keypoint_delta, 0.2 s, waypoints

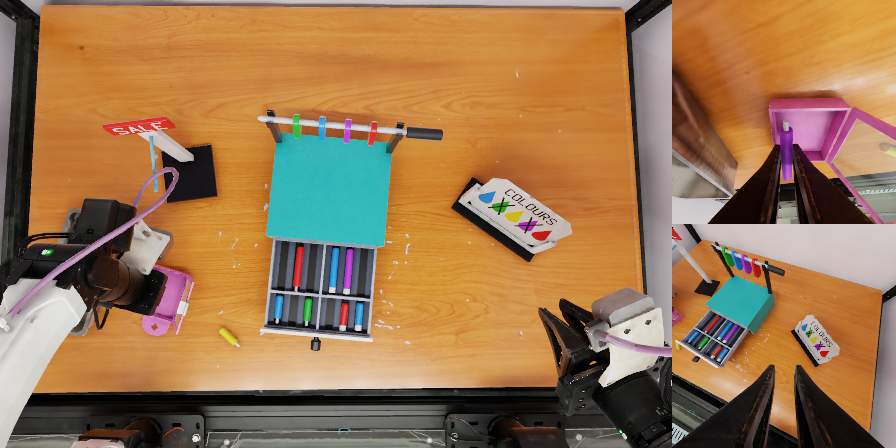R 258 474 -64, -25 72 65, 94 0 35, 18. L -307 718 -56, -6 98 -18, 96 0 -28, 10. Camera 755, 2 100 8, 100 -2 0

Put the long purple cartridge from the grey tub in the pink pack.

R500500500504500502495500498 L503512507495500498504500495
